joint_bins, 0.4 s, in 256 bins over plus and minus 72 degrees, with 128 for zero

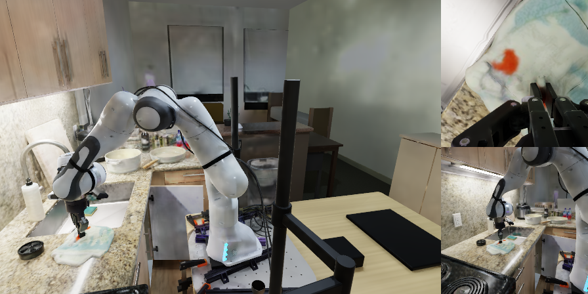R joints 9 27 -24 -120 21 145 -66, 562 -158 36, 1 1 -100, -61 80 0, 9. Camera 181 811 673, -20 -94 -29, -98 21 0

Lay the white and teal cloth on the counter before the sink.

114 133 129 140 128 122 113 0
